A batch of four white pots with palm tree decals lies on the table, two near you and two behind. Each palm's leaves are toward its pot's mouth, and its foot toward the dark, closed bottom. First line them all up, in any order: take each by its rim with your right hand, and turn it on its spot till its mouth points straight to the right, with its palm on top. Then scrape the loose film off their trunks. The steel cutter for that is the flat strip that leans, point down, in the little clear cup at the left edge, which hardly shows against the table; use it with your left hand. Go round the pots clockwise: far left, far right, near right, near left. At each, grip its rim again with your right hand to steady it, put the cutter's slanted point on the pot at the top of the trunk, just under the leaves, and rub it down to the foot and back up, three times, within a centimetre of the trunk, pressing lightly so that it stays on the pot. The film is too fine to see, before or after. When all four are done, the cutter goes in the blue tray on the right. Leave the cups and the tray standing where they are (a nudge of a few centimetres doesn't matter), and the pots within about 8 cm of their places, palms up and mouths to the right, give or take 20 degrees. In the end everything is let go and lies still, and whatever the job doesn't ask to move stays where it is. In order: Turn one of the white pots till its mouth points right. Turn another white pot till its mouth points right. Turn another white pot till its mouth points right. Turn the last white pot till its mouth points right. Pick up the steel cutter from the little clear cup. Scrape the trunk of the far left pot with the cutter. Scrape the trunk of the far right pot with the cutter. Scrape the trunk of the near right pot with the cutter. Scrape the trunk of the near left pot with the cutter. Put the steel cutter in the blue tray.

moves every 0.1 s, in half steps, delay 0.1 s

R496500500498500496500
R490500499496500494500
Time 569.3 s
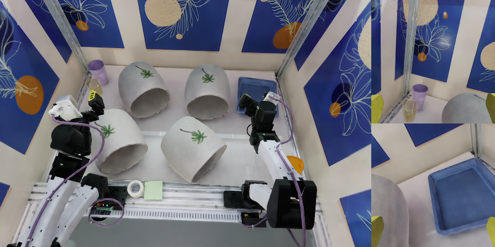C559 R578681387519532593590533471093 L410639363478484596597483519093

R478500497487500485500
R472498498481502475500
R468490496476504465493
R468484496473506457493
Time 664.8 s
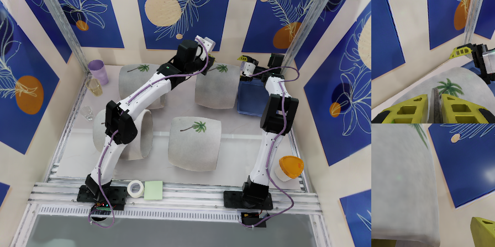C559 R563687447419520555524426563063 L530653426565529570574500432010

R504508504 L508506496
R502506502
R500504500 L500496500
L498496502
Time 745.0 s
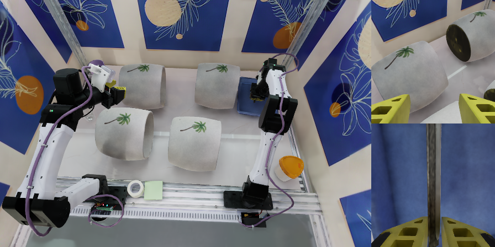C559 R593720418498598520598506479010 L442645378554539575580504440043

R528542504499506488491 L485516513500492500500
R528540504499506488491 L485516513500492500500
R528542502497506488491 L487512513500492500500
R528530506499506488491 L490506509
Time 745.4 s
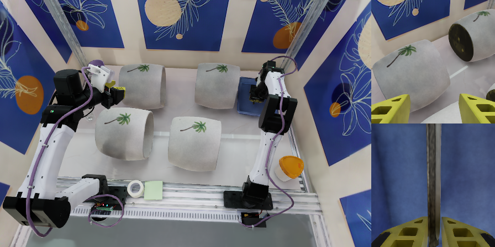C559 R593724417499598520598506479010 L441647379551540576582504443043

R529524508499506488491 L496500504
R526524504497506488491
R526524500497506490491
R526524500497506490491
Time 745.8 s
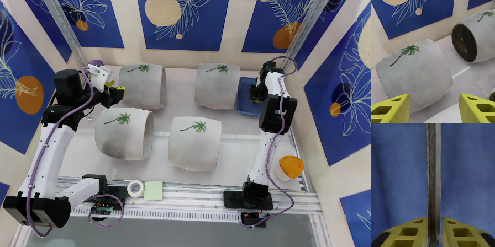C559 R593724418500598521597505478010 L440647380550539577583504444043

R526526500497506490491
R522524501497504490491
R516520499496504494491
R508512500
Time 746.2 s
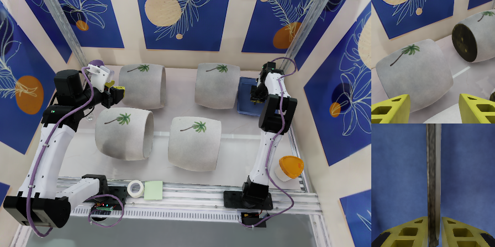C559 R596727418504598519597501476010 L440647380550539577583504444043

hold
R500492502
R500486504
R500486504
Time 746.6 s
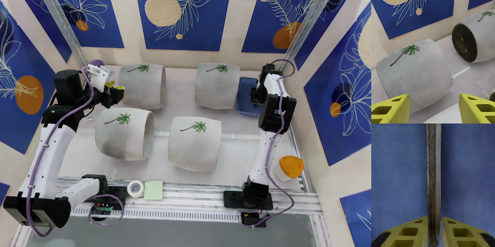C559 R596728418504598518597500476010 L440647380550539577583504444043

R498486504
R498490502
R498494498
R498496498
